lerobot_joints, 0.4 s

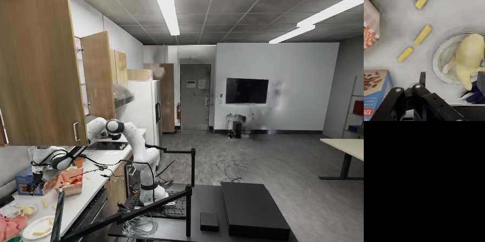R joints -15 33 41 -100 -43 138 47, 691 242 146, 33 1 -94, 0 100 1, 70. Camera -377 1211 887, 9 -97 -23, -100 -10 0
{"j1.pos": -14.9, "j2.pos": 33.4, "j3.pos": 40.7, "j4.pos": -100.0, "j5.pos": -43.0, "j6.pos": 138.4, "j7.pos": 47.5, "grip.pos": 80}

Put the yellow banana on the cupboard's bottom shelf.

{"j1.pos": -8.0, "j2.pos": 38.7, "j3.pos": 37.6, "j4.pos": -93.5, "j5.pos": -46.6, "j6.pos": 136.4, "j7.pos": 53.3, "grip.pos": 80}
